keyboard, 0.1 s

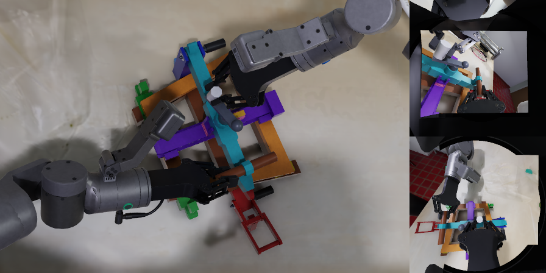R 144 683 236, -66 71 -23, -40 -8 92, 18. L 174 728 115, 96 25 16, 29 -68 -67, 17. Camera 848, 18 96 23, 98 -18 0

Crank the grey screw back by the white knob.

R> a3 s8 x12 L> x13
